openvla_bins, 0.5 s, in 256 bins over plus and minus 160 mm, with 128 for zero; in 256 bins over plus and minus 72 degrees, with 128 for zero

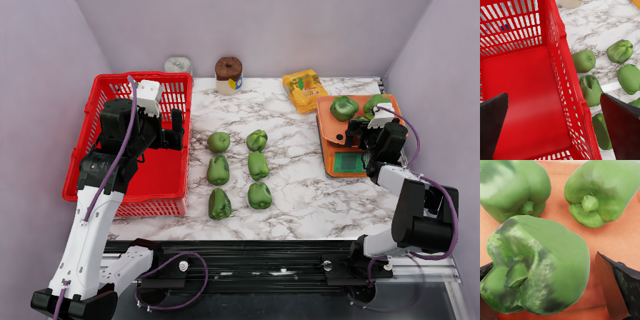R 415 -101 998, 4 -67 74, 99 -5 -9, 97. L -200 -88 761, 19 -55 81, 98 19 -11, 104. Camera 959, 0 -49 -87

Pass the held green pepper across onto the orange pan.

125 164 81 103 130 139 240 128 128 128 128 128 128 255
